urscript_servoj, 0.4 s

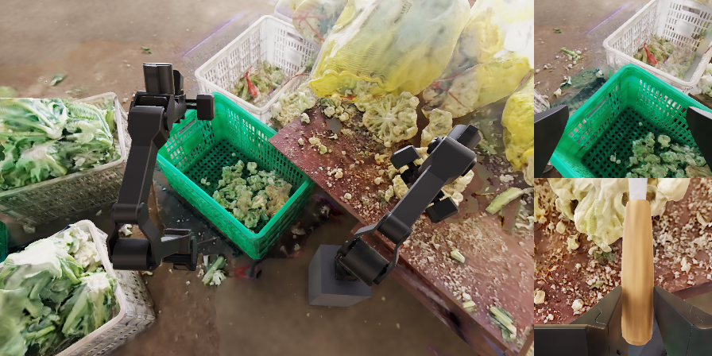R joints -40 68 71 -79 0 22, 167 -372 194, 17 -15 -97, -88 -48 -8, 18. L joints 1 70 73 -44 -1 1, 353 240 280, 77 3 -64, 2 -100 -3, 86. Camera -196 -13 931, 46 3 -89, 6 -100 0
servoj([-0.6974, 1.1886, 1.2367, -1.3865, 0.0060, 0.3794]) # right
rq_move(202) # right
servoj([0.0193, 1.2148, 1.2801, -0.7600, -0.0208, 0.0156]) # left
rq_move(0) # left

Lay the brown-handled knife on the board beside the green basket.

servoj([-0.3984, 1.2344, 1.1304, -1.2884, -0.0651, 0.1626]) # right
rq_move(255) # right
